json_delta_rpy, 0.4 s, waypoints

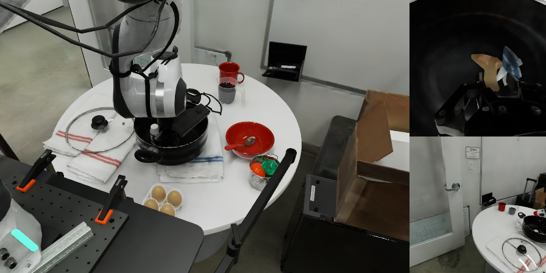R 517 -79 27, 0 1 -100, -96 28 1, 46. Camera -128 -437 753, 69 25 -68, 35 -94 1

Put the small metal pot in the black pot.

{"arm": {"position": {"x": 0.0, "y": -0.5, "z": 77.3}, "rotation": {"roll": -0.1, "pitch": 0.1, "yaw": 0.0}}}
